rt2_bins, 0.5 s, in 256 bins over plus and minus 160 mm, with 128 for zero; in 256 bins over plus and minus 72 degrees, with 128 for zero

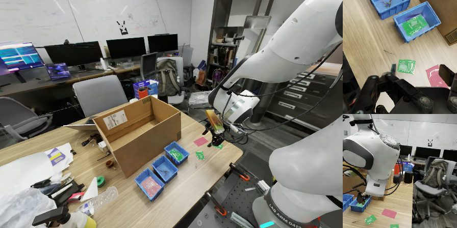R 391 -54 165, 34 38 -86, 87 -48 14, 75. Camera 99 395 738, 65 -47 -59, -62 -79 -5

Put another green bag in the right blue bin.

0 128 128 53 146 128 119 18
